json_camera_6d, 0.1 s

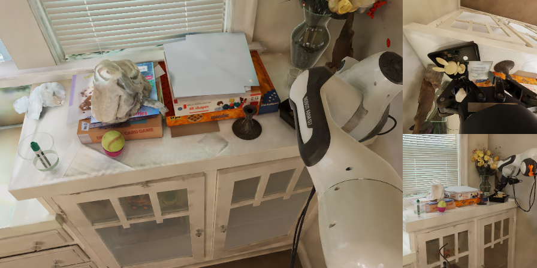R 307 -66 886, -13 15 98, -94 31 -17, 62. Camera 757, 0 -63 -78
{"arm": {"position": [0.307, -0.066, 0.886], "rotation": [0.329, 0.939, -0.104, -0.935, 0.309, -0.172], "gripper": 0.062}}

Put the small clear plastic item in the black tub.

{"arm": {"position": [0.336, -0.075, 0.903], "rotation": [0.282, 0.955, -0.087, -0.949, 0.265, -0.168], "gripper": 0.023}}
